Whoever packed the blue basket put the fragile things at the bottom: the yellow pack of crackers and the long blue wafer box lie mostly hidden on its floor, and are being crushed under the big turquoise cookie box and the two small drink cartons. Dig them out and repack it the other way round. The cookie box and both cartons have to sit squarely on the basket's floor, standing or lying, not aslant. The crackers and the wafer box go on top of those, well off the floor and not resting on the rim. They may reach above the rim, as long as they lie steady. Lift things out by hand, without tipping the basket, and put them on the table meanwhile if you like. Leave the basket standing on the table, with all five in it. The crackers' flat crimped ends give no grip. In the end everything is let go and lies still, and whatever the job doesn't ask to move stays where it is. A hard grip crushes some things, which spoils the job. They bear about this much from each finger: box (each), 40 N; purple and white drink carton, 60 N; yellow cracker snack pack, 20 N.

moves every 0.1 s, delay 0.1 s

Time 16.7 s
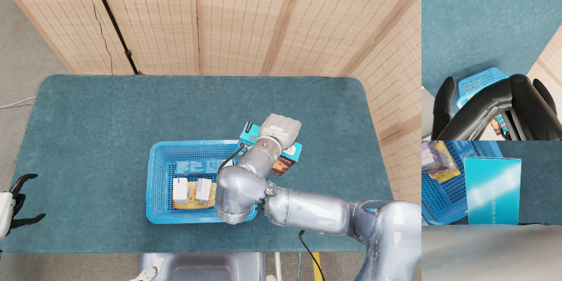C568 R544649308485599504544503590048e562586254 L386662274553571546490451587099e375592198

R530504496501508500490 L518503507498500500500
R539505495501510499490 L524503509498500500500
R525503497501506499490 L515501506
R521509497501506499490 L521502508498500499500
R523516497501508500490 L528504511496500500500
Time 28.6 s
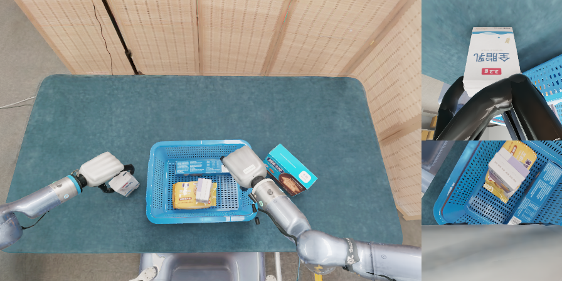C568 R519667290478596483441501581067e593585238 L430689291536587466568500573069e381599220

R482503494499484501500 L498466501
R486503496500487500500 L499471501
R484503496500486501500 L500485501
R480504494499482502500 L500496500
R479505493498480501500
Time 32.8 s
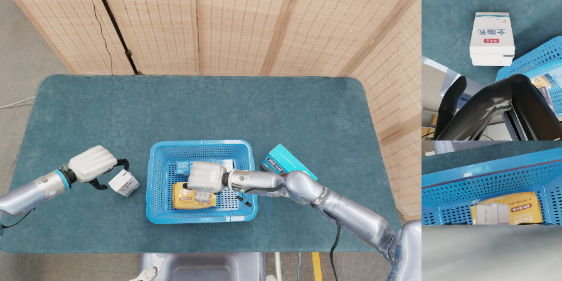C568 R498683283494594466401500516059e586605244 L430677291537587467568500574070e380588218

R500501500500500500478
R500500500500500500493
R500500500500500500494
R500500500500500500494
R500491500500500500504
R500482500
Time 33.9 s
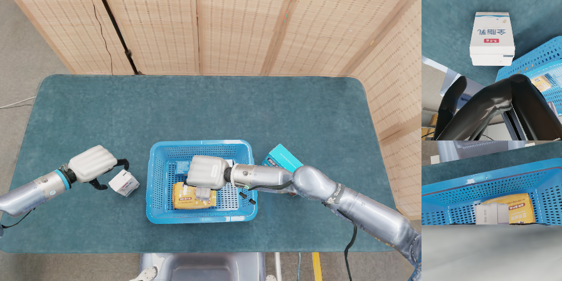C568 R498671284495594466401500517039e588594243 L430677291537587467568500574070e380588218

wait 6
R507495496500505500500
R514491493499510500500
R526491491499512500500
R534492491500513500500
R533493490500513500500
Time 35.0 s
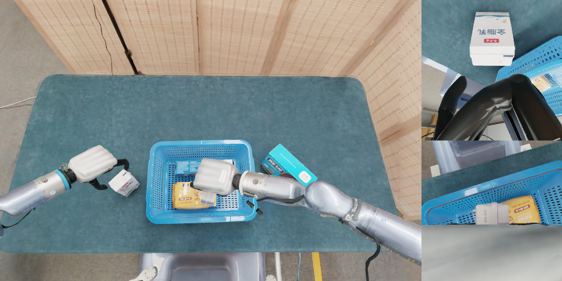C568 R504667279490594466404500528039e594590237 L430677291537587467568500574070e380588218

R532494490500512500500
R534495488499512500500
R535496488499511500500
R535496488500511500500
R534497487500511500500
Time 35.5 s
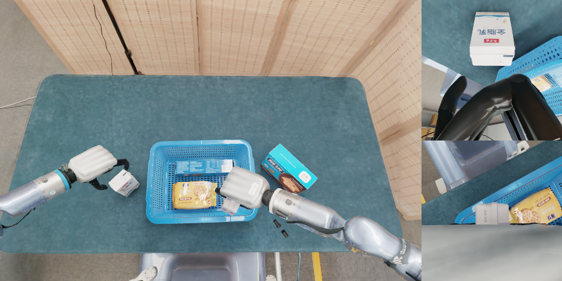C568 R521664273483593468412500547039e605585220 L430677291537587467568500574070e380588218

R534498487500511500500
R535499487500511500500
R536501487499512499500
R535502486499511499500
R534506487500512500500
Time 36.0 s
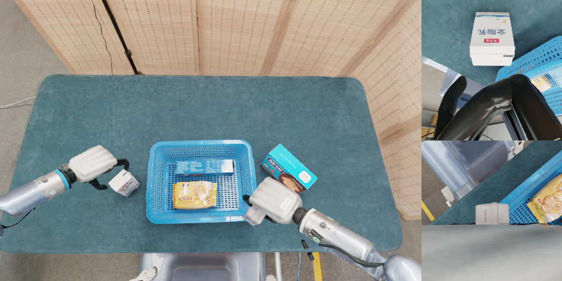C568 R537663266477593471422500563039e611584199 L430677291537587467568500574070e380588218

R533510487500513500500
R531511487500512500500
R528518490500513500500
R524525492500514500500
R518524494500512500500
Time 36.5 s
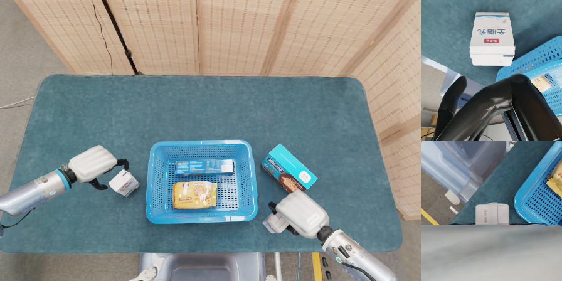C568 R553670260471593477438500578039e612589180 L430677291537587467568500574070e380588218

R514527495500512500500
R514532496500515499500
R510526497500512499500
R506525498501512499500
R505530498501514499500
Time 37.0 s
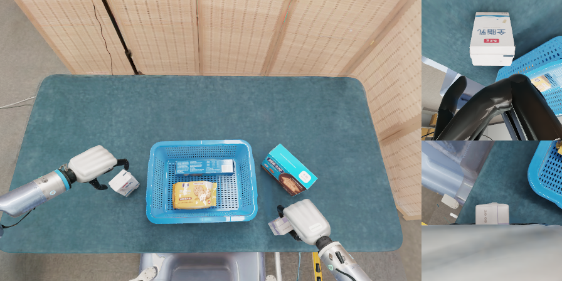C568 R560683258469594485457500590039e609604171 L430677291537587467568500574070e380588218

R503530498500509500500e491528495
R501526499e494519501
R502519501501498497500 L515501499499495499526
R499515500500500500490 L529502497498490498526
R499508500 L524501496499493498513
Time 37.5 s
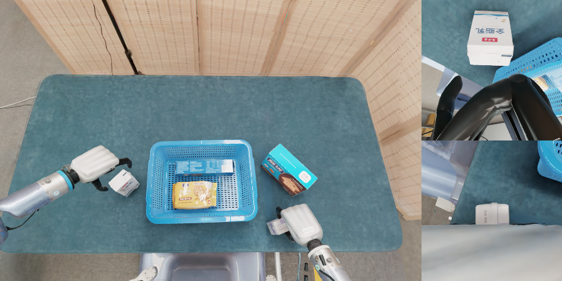C568 R561696258467594488466500594039e605616168 L433677291538587468564500577087e379591217

R500503499500500499518 L522502497499492498500
R501502499500500499518 L528503497498489498500
R501502499500500500508 L539502494498488497500
R500502499499500500505 L524501497499491498500
R501496499 L523501498499491498500
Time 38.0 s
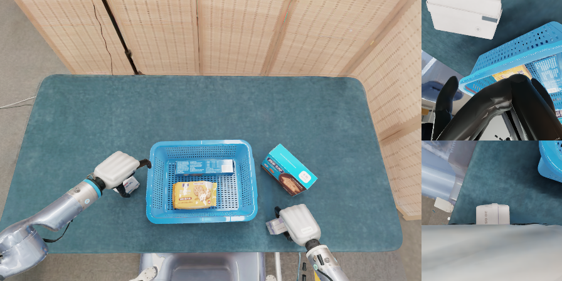C568 R560697258467594488466500594045e604617168 L448679289546584472551500586093e380608210

R500489499 L528504498499489499500
R500486500 L537503495499489497500
R500491500 L522502498500492498500e519532500
R500488500 L522505498500492498500e523530500
R500482500e505484501 L529509497500490499500
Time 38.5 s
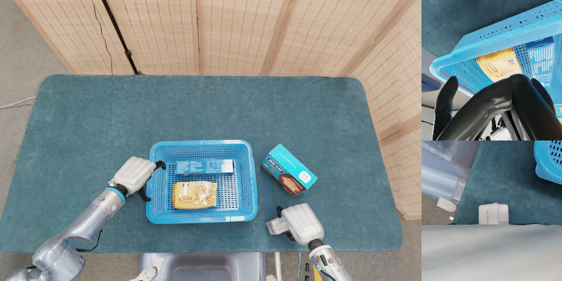C568 R561692258468594488466501594045e607613170 L461681287553582480535501594093e390631207

R500478501 L539508494499489497500
R501486500 L525505497500493498500
R511489505 L524507496500492498500e525516504
R519488509 L527511496500489498500e532518506
R523488510 L531512494500491499500
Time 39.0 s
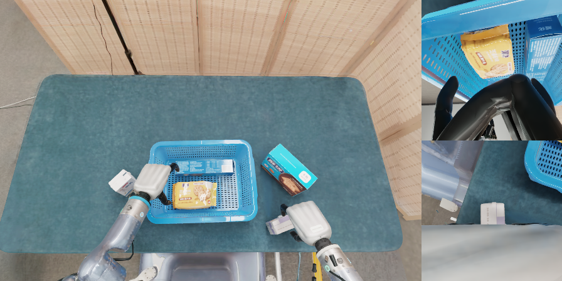C568 R563684259467594488466500594045e609605171 L475685285560579489518500598093e407646207

R515492507 L521508497500493499500
R513493506 L516507498500494499500e515504509
R513493506 L512508499500494499500e507498519
R514494507 L511507498501496501500
R511495505 L507506499501496501500
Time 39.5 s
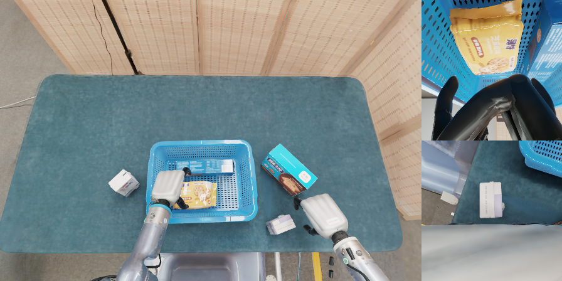C568 R571679263468594488466500594045e610599172 L485689284563577497505501600093e418651210

R508496504 L508505499500497500500e505496518
R507497503 L507504500500498500500e504495518
R507497503 L505504500501498500500
R506497503 L505504499501497500500
R506497503 L506503499e507496516
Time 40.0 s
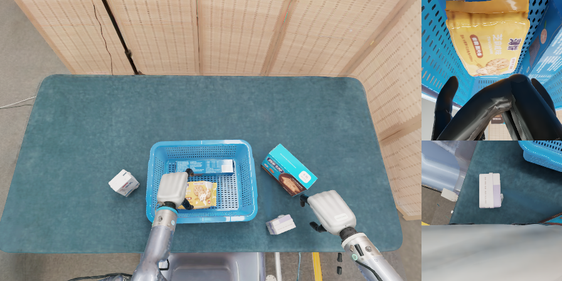C568 R575678265468594488466501594046e610597172 L488692284564577501498500600093e421649217

R505497503 L505502499500499501500e505494517
R503499502 L501502500
hold
hold
hold
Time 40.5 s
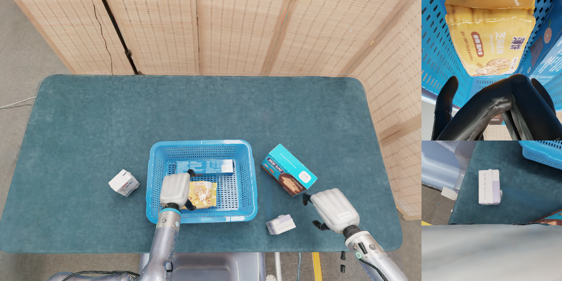C568 R576677266468594488466501594046e610596172 L489692283564577502496500600093e422648221

hold
L500503500
L500506501500501500500
L500505501e494491514
L499506500e495489518
L499507500
L500508500
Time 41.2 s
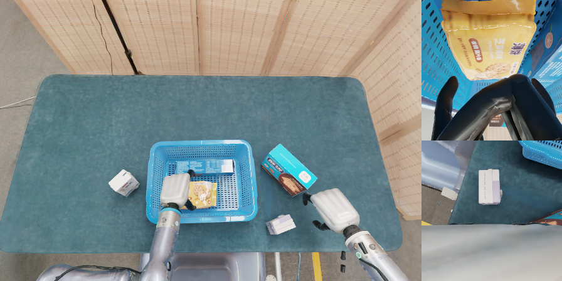C568 R576677266468594488466501594046e610596172 L489695284564577502497500600093e421645226

L501507500e499492512
L501507500e500490516
L499507500
L499507500
L501507500
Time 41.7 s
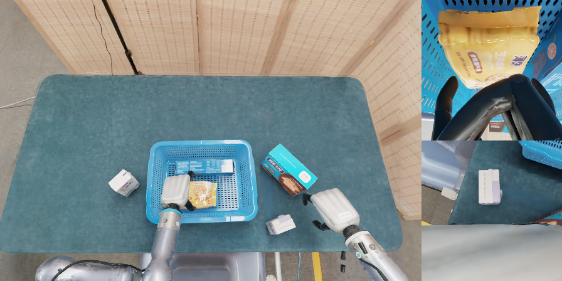C568 R576677266468594488466501594046e610596172 L489699284564577502497500600093e421643230

L501507500e502493511
L501507499e502491514
L499507500
L500507500
L501504500
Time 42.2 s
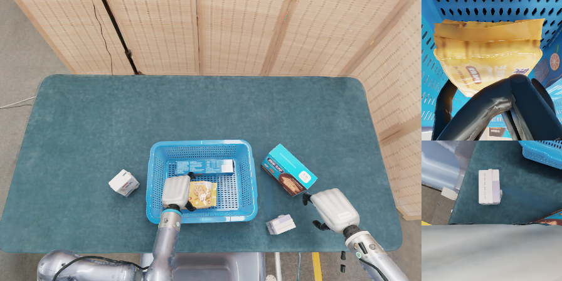C568 R576677266468594488466501594046e610596172 L489702284564577502497500600093e422641233

L502501499e501497505
L502500499e501497505
hold
hold
hold
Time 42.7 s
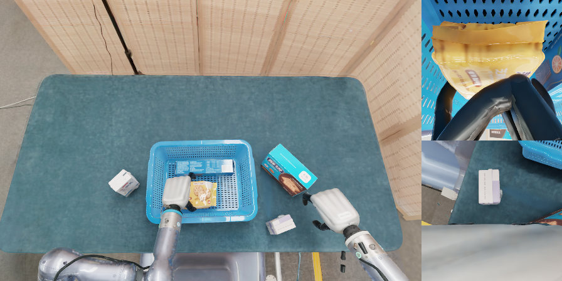C568 R576677266468594488466501594046e610596172 L489703283564577502497500600093e423640234

L500500500500501500491
L500500500500501500491
L500500500500500500483
L501500499500500500483
L501500499500500500484
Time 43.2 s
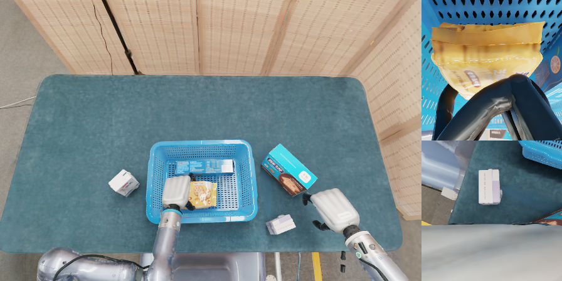C568 R576677266468594488466501594046e610596172 L489703284564577502497500600077e422640234

L501500500500500500491
hold
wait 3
L500490500
L500481500
L500469502
